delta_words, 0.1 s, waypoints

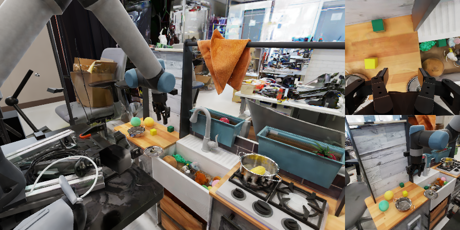R -54 375 843, 7 100 5, 59 1 -81, 52. Camera 504, 0 38 92, 100 0 0

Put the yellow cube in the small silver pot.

R left 55 down 27 away 63 tipnear 1 cw 2 tipleft 1 open 1
